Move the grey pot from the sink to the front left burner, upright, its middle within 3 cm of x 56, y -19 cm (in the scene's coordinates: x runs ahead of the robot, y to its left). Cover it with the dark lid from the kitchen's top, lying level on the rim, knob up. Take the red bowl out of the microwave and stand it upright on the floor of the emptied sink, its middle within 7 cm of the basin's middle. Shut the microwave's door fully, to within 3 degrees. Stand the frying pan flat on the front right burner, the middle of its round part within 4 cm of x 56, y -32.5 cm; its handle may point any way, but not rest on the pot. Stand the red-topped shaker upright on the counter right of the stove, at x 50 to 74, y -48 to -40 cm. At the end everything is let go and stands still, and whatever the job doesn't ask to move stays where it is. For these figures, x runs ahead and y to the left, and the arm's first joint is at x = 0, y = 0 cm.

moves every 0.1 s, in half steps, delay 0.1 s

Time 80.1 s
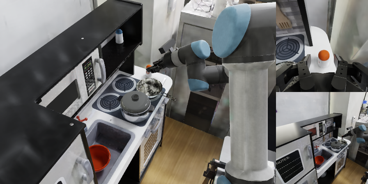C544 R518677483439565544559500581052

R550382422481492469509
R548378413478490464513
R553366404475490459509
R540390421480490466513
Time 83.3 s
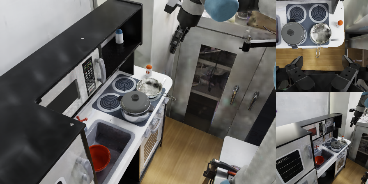C544 R537627447479597511546500589085

hold
hold
hold
hold
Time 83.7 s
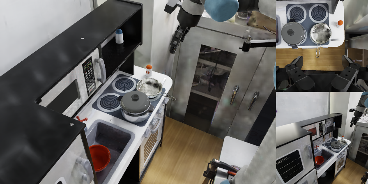C544 R537627447479597511546500589085

done
